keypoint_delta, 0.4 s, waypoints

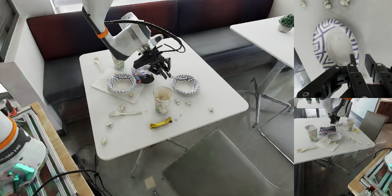R 114 555 647, 60 77 -21, -73 64 24, 22. Camera 624, 1 75 66, 100 -1 0

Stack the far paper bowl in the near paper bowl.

R546552497498501502506496500
